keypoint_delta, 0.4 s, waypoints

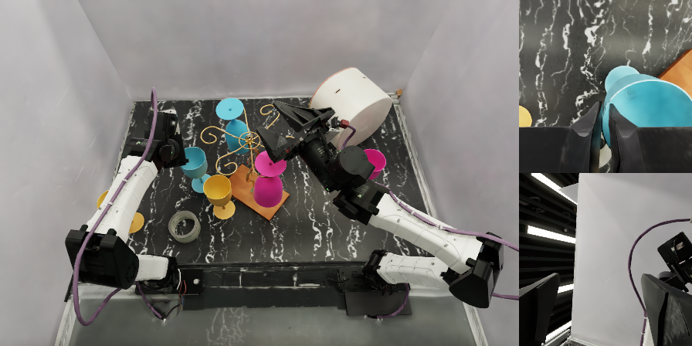R 12 489 422, -58 -29 76, -38 92 6, 87. L -267 763 505, -8 79 60, 99 -2 16, 5. Camera 959, -3 86 51, 100 3 0

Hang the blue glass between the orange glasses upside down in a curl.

R473498503526491507490483494 L482441484510482520521486521
